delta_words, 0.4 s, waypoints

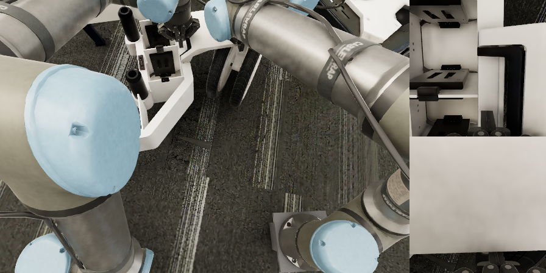R 126 624 508, 0 100 -1, 98 0 19, 0. L -67 645 535, 0 100 0, 98 0 19, 0. Camera 945, 2 95 32, 100 -2 0

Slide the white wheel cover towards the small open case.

R right 1 up 2 away 7 tipaway 1 ccw 1 close 1 L right 1 down 1 away 5 ccw 1 close 1
